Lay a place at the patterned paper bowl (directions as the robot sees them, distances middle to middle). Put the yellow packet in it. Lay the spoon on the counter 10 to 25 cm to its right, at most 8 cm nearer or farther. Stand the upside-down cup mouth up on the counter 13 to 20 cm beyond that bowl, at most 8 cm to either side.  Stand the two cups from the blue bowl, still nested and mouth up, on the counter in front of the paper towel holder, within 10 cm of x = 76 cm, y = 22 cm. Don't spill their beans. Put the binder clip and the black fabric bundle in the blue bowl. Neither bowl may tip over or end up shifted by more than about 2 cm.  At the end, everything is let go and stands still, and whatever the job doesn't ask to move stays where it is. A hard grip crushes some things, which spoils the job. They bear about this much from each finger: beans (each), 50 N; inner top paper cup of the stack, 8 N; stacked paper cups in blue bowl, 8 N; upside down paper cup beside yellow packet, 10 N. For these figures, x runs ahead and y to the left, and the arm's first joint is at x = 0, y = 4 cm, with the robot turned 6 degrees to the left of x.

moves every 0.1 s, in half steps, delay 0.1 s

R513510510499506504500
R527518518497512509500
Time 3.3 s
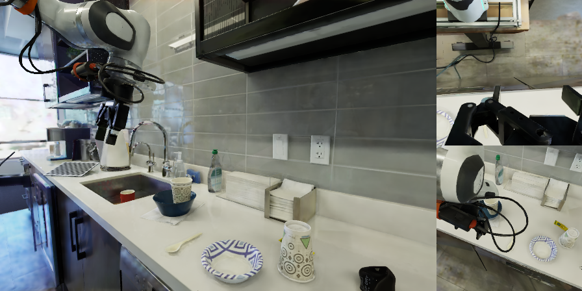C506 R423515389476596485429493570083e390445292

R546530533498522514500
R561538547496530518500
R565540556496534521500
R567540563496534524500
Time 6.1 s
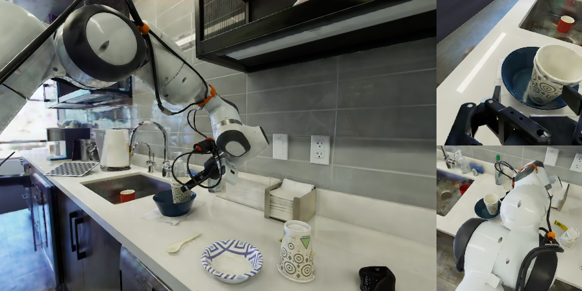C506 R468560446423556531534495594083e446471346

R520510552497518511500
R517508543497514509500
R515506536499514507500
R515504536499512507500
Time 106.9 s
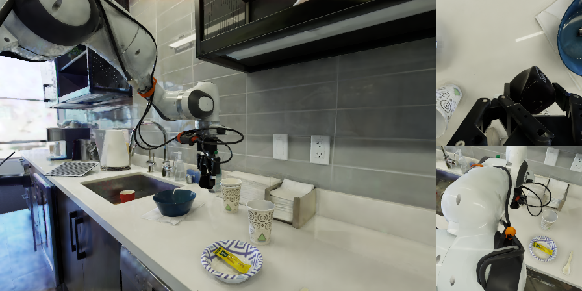C506 R488556440500600499450501587059e425458343

R426532554
R426530557
R428528561503502497490
R429526563503504497490
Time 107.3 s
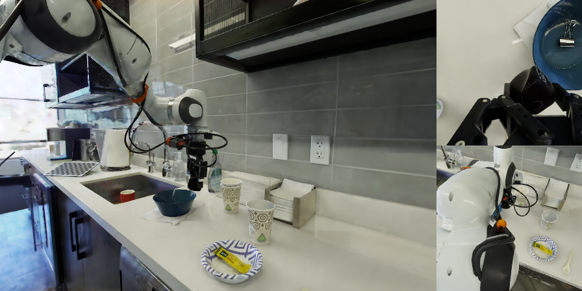C506 R477560448499600498452501588059e423459347

R429526565
R431526567
R435532565503502500490
R437540564
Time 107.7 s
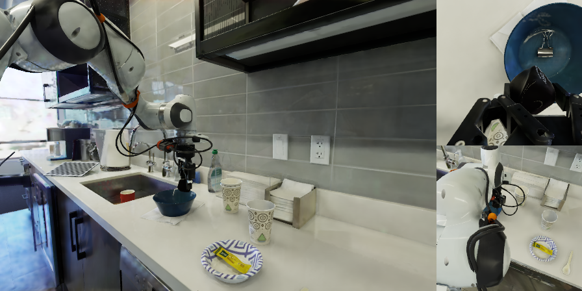C506 R466564456500600498454501589059e421462351

R452558554503502500490
R466568542
R479558527
R491552519
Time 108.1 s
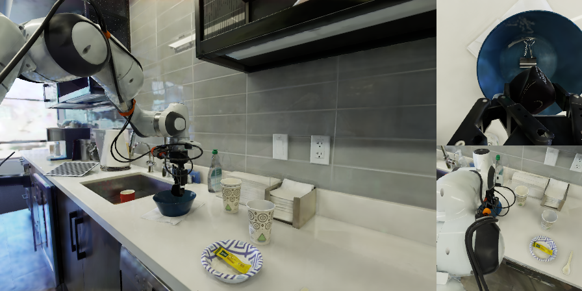C506 R458572463500600498455501589059e420466356

R493542513
R495538511
R495534509
R493522507
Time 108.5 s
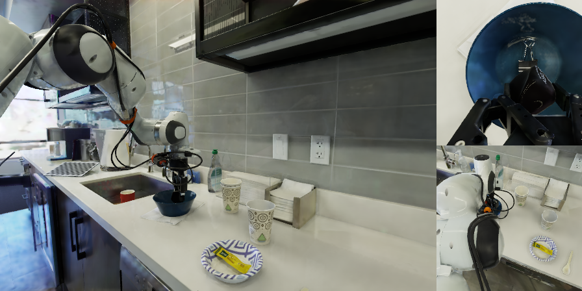C506 R458579464500600498455502589059e421469359

R492518506
R493516504
R493518504
R493522504
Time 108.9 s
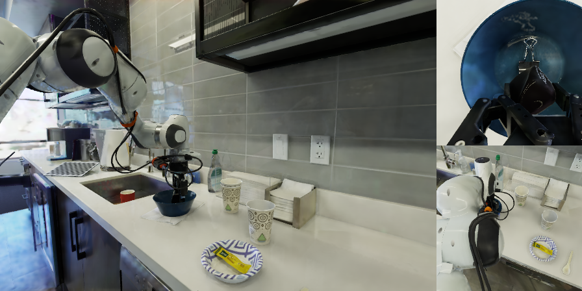C506 R458582464500600498455502589059e421470360

R492524503
R492520503
R492514503
R490510502
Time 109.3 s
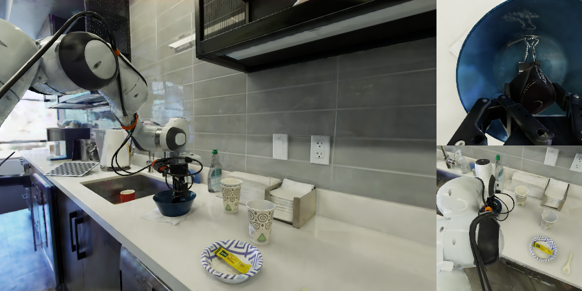C506 R459584464500600498455502589059e422471361

R490510502503500500514
R490510502503500500510
R490510502503500500510
R492510500
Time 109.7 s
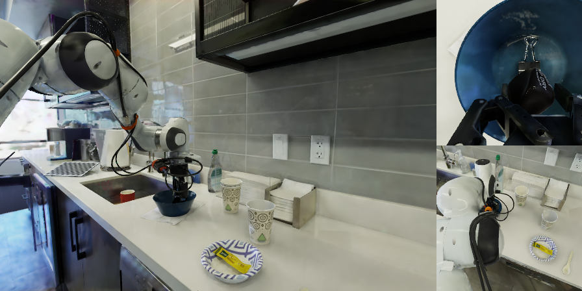C506 R458584465500600499455501589067e422471361

R494504497
R497498494
R500496494
R500494494
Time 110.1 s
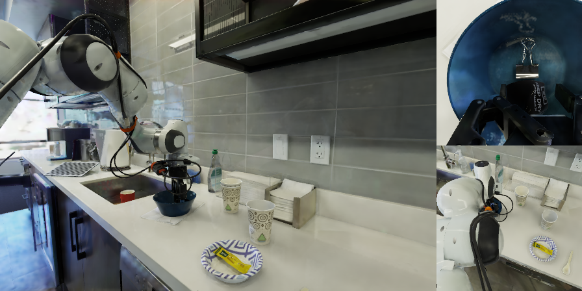C506 R457586465500600499455501589068e422472362

R500494494
R500492494
R498492496
R498494496
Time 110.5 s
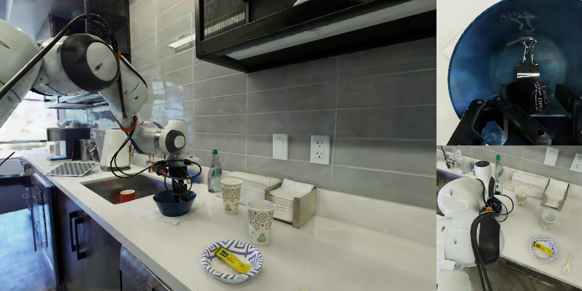C506 R458586465500600500455500589068e422471361

R498496496
R498498496
hold
hold
